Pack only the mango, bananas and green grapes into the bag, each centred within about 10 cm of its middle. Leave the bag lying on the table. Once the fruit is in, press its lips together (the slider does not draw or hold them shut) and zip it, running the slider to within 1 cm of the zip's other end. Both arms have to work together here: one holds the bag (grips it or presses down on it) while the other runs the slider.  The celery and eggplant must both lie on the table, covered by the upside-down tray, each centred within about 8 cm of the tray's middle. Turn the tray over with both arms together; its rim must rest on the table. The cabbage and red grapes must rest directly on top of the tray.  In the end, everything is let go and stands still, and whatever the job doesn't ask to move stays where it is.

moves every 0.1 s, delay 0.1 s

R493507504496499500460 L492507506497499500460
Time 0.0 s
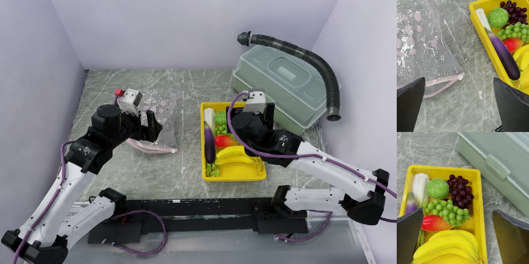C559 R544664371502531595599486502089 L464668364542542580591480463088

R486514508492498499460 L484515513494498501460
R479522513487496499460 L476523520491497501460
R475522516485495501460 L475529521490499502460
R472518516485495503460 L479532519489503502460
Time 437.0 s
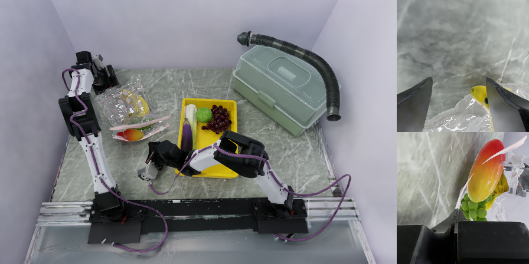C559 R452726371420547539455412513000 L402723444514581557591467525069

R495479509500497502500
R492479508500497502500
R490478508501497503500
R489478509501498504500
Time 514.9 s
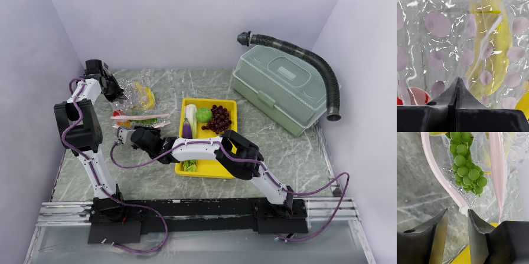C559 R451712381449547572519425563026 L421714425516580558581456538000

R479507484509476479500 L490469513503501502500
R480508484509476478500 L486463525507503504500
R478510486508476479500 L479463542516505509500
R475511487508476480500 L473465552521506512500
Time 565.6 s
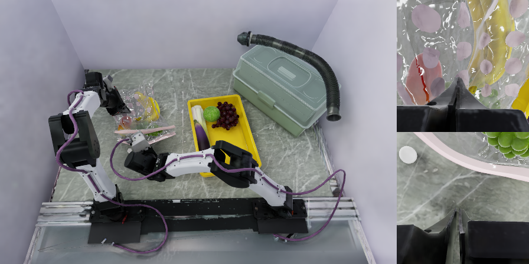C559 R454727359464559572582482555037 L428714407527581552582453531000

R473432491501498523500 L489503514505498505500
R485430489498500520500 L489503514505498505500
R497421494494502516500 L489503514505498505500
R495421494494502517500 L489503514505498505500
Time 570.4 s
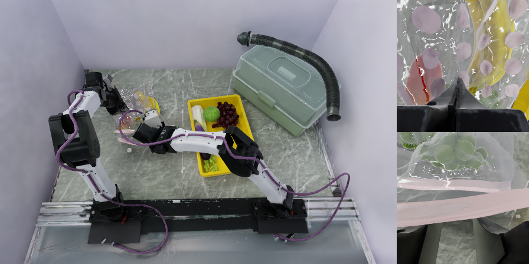C559 R464724374478572565589488543039 L428714408526580554583453530000

R480456475502496515500 L491503510503499504500
R472426477503496519500 L491502510503499504500
R466420483504496522500 L491502510503499504500
R464424489505497523500 L491503510503499504500
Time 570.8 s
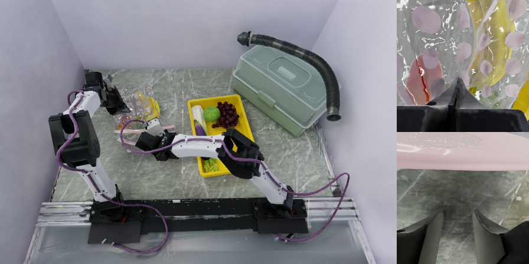C559 R470728367482576562587482546039 L428714408526580554583453530000

R462433495505498524500 L491503510503499504500
R463426492504498523500 L491502510503499504500
R463428492504497523500 L491503510503499504500
R461428492505498523500 L491503510503499504500
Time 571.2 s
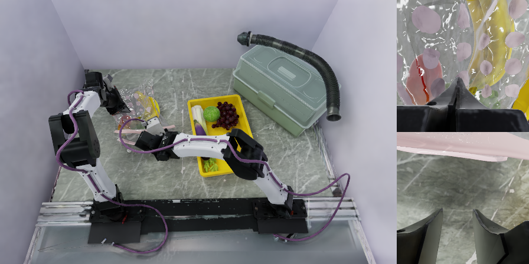C559 R471723365482576562586482547039 L428714408526580554583453530000

R461432494505498524500 L491503510503499504500
R461437495505498524500 L491503510503499504500
R462439496505498524500 L491503510503499504500
R462440497505498524500 L491503510503499504500
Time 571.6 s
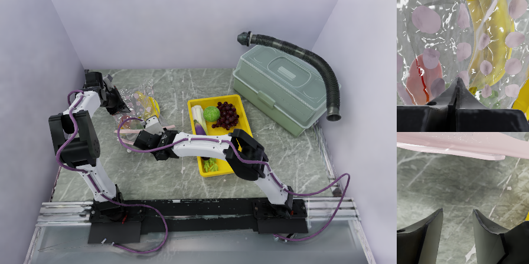C559 R470720365481576562586482548039 L428714408526580554583453530000

R460425501505498523500 L491503510503499504500
R465435504504498521500 L491502510503499504500
R473438509503499514500 L491503510503499504500
R487459510501499506500 L491502510503499504500
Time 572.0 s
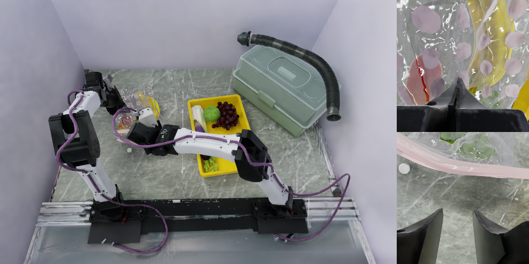C559 R461703364467569564587496549039 L428714408526580554583453530000

R489468513 L491503510503499504500
R494489512 L491503510503499504500
R498512508498499494500 L491503510503499504500
R503529507497499492500 L491503510503499504500
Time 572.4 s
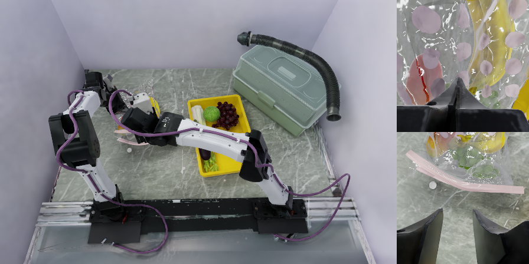C559 R456685365460565565587504550039 L428714408526580554583453530000

R501529508498499493500 L491503510503499504500
R499522509499499495500 L491502510503499504500
R498519509499500496500 L491503510503499504500
R498518508499500497500 L491502510503499504500
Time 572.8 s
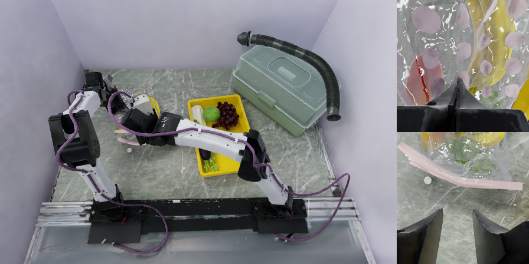C559 R457690365463568564587500550039 L428714408526580554583453530000

R497512506 L491503510503499504500
R497501502 L491502510503499504500
R497494500 L491503510503499504500
R497493500 L491503510503499504500
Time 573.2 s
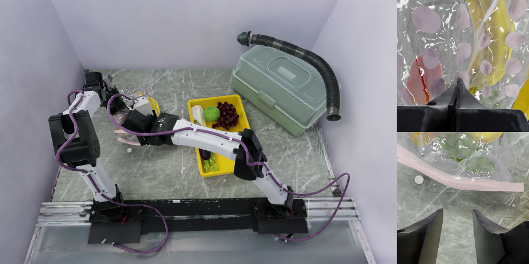C559 R458694367466570563586498550039 L428714408526580554583453530000

R497493500 L491503510503499504500
R498494500 L491503510503499504500
R498494499 L491502510503499504500
R499495499 L491503510503499504500
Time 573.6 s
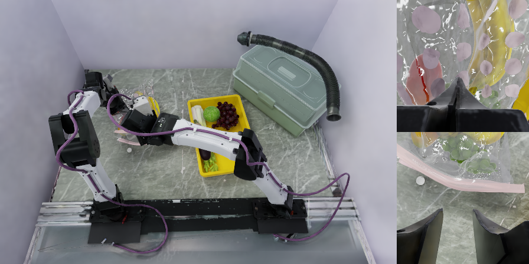C559 R457694367465569563586498550039 L428714408526580554583453530000

R500495499 L491503510503499504500
R500495500 L491503510503499504500
R501496500 L491503510503499504500
R501496500 L491503510503499504500
R501496500 L491503510503499504500
R501496500 L491503510503499504500
R501496500 L491503510503499504500
R501496500 L491503510503499504500
R501496500 L491503510503499504500
R501496500 L491503510503499504500
R500497500 L491503510503499504500
L491503510503499504500
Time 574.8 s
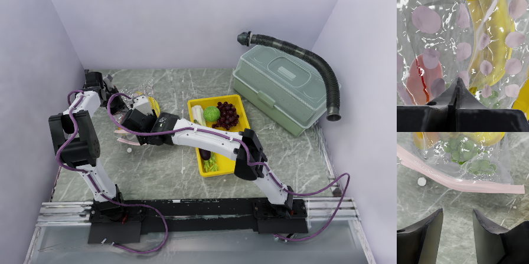C559 R457693367464569563586499550039 L428714408526580554583453530000

L491503510503499504500
L491502510503499504500
L491503510503499504500
R499502503 L491503510503499504500
R499503505 L491503510503499504500
R498503508 L491503510503499504500
R497505510500501499500 L491503510503499504500
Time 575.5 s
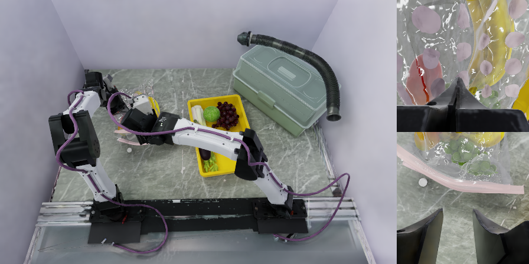C559 R457692367464568563587500550039 L428714408526580554583453530000

R497507512 L491503510503499504500
R497512512 L491502510503499504500
R499523511499501495500 L491503510503499504500
R499528509498501493500 L491503510503499504500
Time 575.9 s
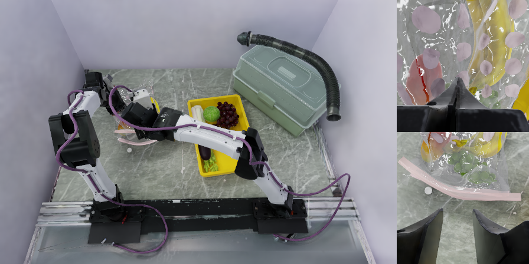C559 R456687370461565565587504549039 L428714408526580554583453530000

R498531509498501493500 L491503510503499504500
R498530510498500493500 L491503510503499504500
R500530511498501493500 L491503510503499504500
R500529512498501493500 L491502510503499504500
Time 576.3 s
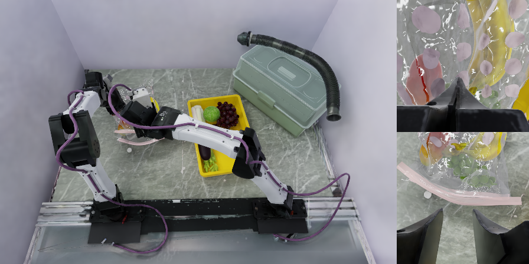C559 R455688372462565566588503548039 L428714408526580554583453530000

R499529512498501493500 L491503510503499504500
R499530511498500493500 L491503510503499504500
R500531510497500492500 L491503510503499504500
R501531509497500492500 L491503510503499504500
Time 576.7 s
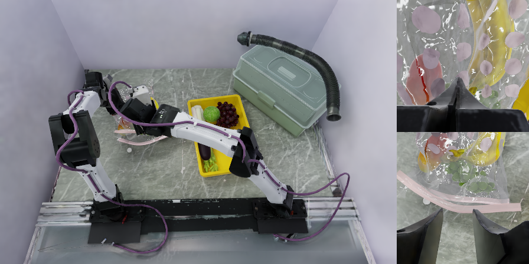C559 R454689375463565566589504546039 L428714408526580554583453530000

R501532507497500492500 L491503510503499504500
R502535505497500492500 L491503510503499504500
R502537504497500492500 L491502510503499504500
R502538504497500492500 L491503510503499504500
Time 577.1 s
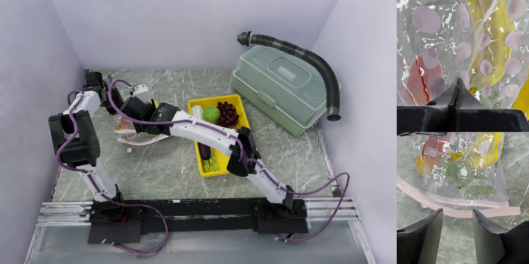C559 R453689377463565567589504545039 L428714408526580554583453530000

R502541505497500492500 L491503510503499504500
R502540505497500493500 L491503510503499504500
R502543504497500493500 L491503510503499504500
R502545503497500492500 L491503510503499504500
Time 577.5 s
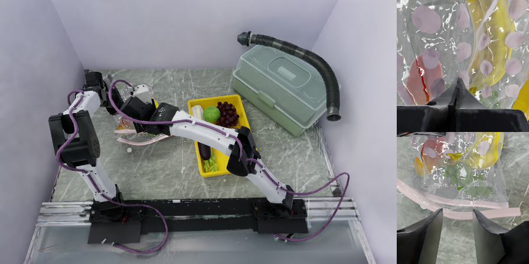C559 R453691378464565567589503545039 L428714408526580554583453530000

R502543502498500493500 L491503510503499504500
R502540502498501494500 L491503510503499504500
R502540502498501494500 L491503510503499504500
R503535502498501494500 L491503510503499504500
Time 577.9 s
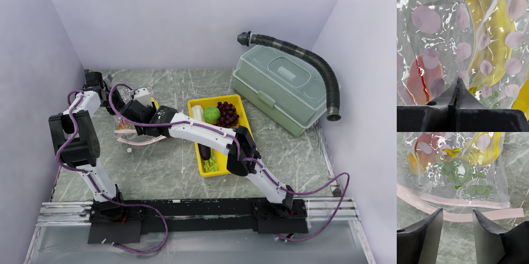C559 R454696378465566566589502545039 L428714408526580554583453530000

R502534502499501495500 L491503510503499504500
R503536501498501495500 L491503510503499504500
R504538501498501494500 L491503510503499504500
R504534501498501495500 L491503510503499504500
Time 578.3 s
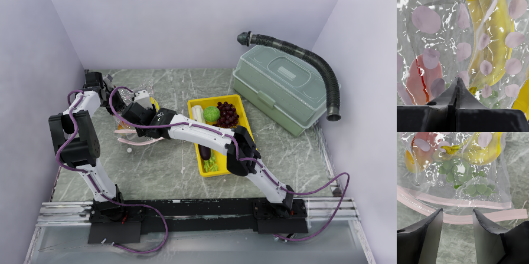C559 R453699378465567566589502545039 L428714408526580554583453530000

R504532501499501496500 L491503510503499504500
R505534500499501495500 L491503510503499504500
R506534499499501495500 L491503510503499504500
R506529499499502496500 L491503510503499504500
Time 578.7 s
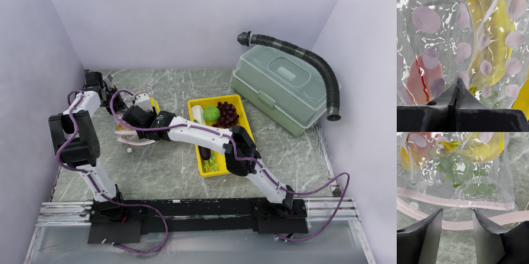C559 R453703378466567566589501545039 L428714408526580554583453530000

R506528499499502496500 L491503510503499504500
R507527499499502496500 L491503510503499504500
R507527499499502496500 L491503510503499504500
R508528499499502496500 L491503510503499504500
